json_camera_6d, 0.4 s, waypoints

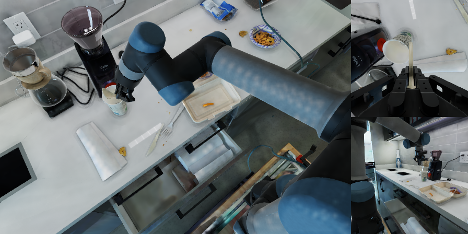R -185 -79 742, -43 35 83, 35 91 -20, 8. Camera 841, 0 -44 -90
{"arm": {"position": [-0.185, -0.079, 0.742], "rotation": [0.831, -0.199, 0.520, 0.348, 0.915, -0.205], "gripper": 0.008}}

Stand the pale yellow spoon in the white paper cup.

{"arm": {"position": [-0.226, -0.131, 0.759], "rotation": [0.896, 0.138, 0.422, 0.071, 0.894, -0.443], "gripper": 0.000}}
